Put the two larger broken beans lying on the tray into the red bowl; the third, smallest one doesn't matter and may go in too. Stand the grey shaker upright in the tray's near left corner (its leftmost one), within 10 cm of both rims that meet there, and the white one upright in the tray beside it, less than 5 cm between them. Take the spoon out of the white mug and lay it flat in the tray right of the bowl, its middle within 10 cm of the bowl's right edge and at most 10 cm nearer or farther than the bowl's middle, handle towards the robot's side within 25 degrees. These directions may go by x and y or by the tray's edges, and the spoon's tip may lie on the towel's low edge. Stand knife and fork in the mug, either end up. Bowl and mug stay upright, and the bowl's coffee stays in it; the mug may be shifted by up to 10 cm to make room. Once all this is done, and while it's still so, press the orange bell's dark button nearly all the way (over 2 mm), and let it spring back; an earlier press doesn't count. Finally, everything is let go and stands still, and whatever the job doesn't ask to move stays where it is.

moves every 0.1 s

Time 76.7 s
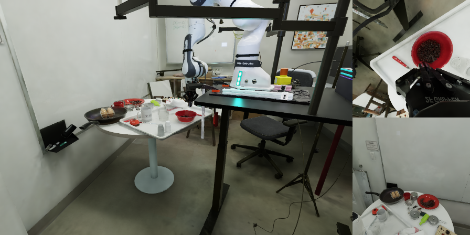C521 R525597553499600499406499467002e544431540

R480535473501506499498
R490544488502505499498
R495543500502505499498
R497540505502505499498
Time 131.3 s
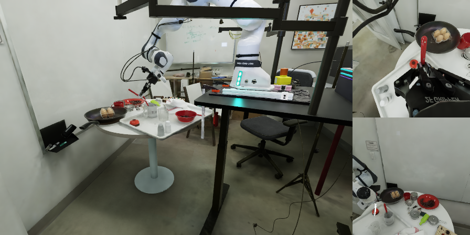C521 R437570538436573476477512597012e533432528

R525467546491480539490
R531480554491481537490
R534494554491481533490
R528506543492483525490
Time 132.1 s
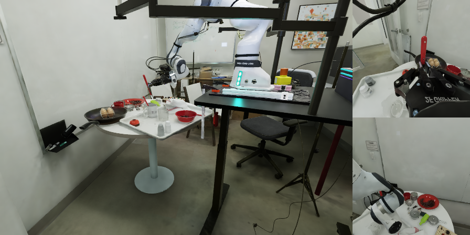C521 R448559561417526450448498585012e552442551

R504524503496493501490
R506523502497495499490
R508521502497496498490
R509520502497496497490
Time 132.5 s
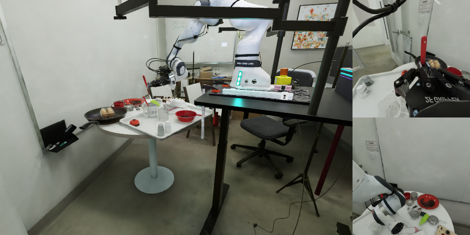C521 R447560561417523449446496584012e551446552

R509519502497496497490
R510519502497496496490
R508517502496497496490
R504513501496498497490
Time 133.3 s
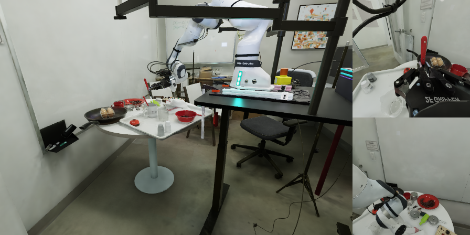C521 R449565561420523445443500582012e550451552

R501497500
R503498501
R503498501
R503498501
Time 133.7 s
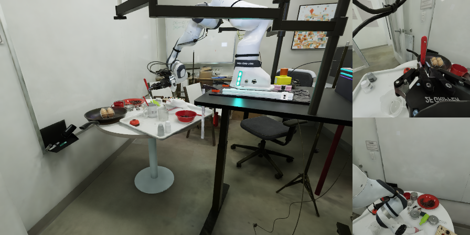C521 R449565561420524445443500582012e550451552

R502497500
R502497499
R502498499
R502499498
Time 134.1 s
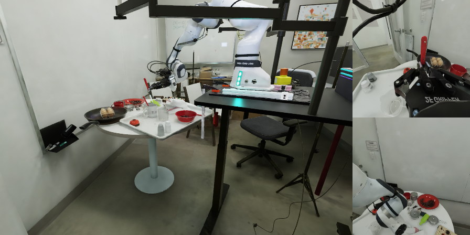C521 R449565562420524445443500582012e550450552

R502500499
hold
hold
hold
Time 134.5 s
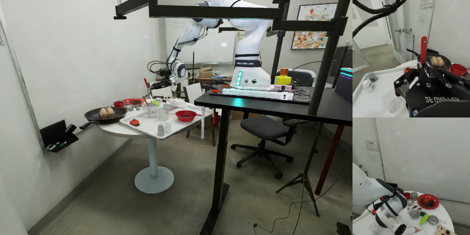C521 R450565561420525445443501582012e550450552

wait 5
R499513500
R499527500
R500546500
R500562500
R499562501
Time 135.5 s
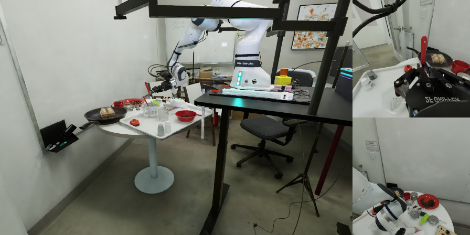C521 R451573560420525446444502583012e550455553

R498557502
R497545504
R496534506
R496524505
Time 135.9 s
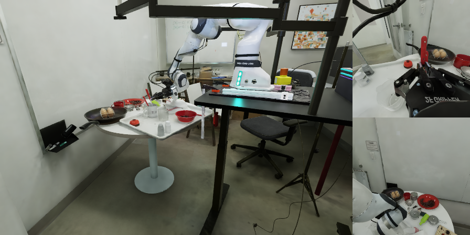C521 R451584561419525447445502584012e549466553

R497519504
R498514501
R498512500
R498511499
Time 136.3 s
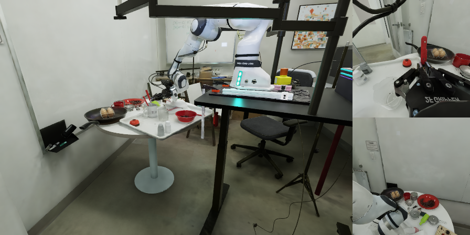C521 R451586562419525447445501584012e549469553

R499510498
R499510497
R499509497
R499508497
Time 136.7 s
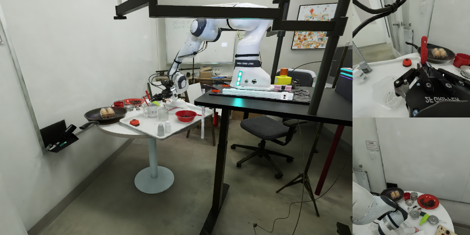C521 R451587562419525446445500583012e549470553

R499506499
R499503500
hold
R500499501
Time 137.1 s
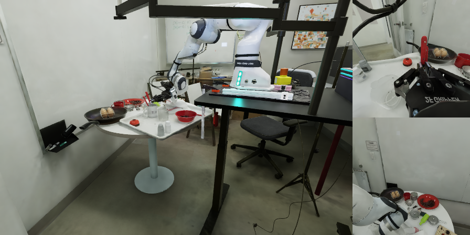C521 R450589561420524445443499582012e549473552

R501498501
R501498500
hold
hold
hold
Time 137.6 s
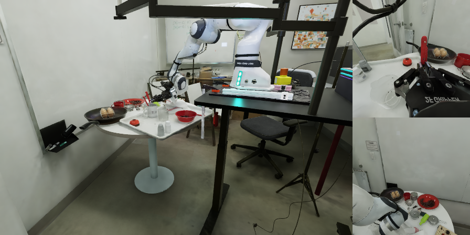C521 R450589561420524445443500582012e549473552

hold
hold
hold
R501498499500500500520
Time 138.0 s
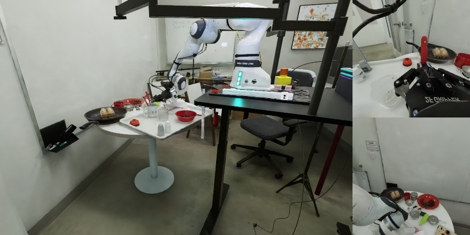C521 R450589561420524445443500583012e549473552

R501498500500500500520
R501498500500500500520
R501498500500500500512
hold
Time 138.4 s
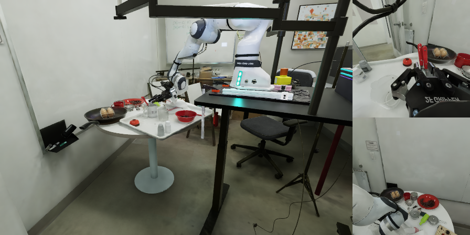C521 R450589561420524445443500582032e549473552

hold
hold
hold
hold
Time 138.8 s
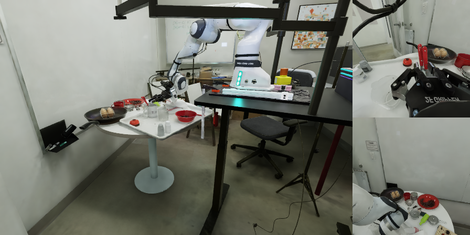C521 R450589561420524445443500582032e549472552

hold
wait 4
R508493505
R516485510
R520475506504497498500
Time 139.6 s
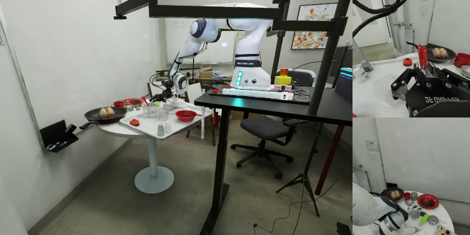C521 R453587563420525445443500582032e549469553

R522467499509494496500
R518455479519487491500
R514447461529481487500
R502452446536477483500
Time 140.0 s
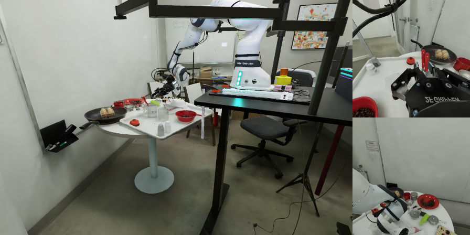C521 R457577560429538441434493575032e548452550

R493459436540474480500
R479477432541473480500
R468494433541474480500
R460512441540475481500
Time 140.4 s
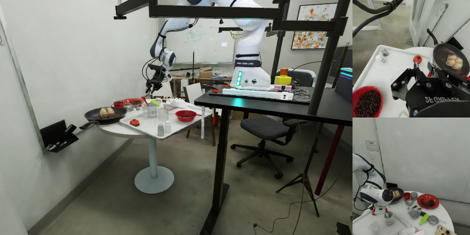C521 R450569540456573447414484549032e535430529

R455525449539476482500
R454541462538476482500
R451553474538477483500
R451564486535478485500
